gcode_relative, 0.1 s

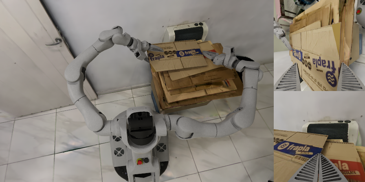R 523 -535 886, 80 44 -41, 43 -90 -12, 0. L 493 -156 920, 7 -73 -68, -6 68 -73, 120. Camera -195 30 1735, 46 -3 -89, -8 -100 -1

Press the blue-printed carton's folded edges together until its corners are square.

G4 P0
